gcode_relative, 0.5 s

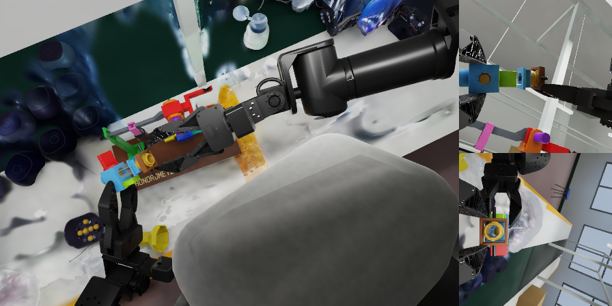R 301 135 288, -4 97 -24, 94 12 33, 37. L 285 229 248, 79 -34 51, 34 -45 -82, 36. Camera 145 34 873, 19 -7 -98, -34 -94 0

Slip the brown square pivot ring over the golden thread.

T1 G91 G1 X0.5 Y11.0 Z-6.6 A0.0 B0.0 C0.0 S0.0
T2 G91 G1 X0.0 Y0.0 Z0.0 A0.0 B0.0 C0.0 S0.0
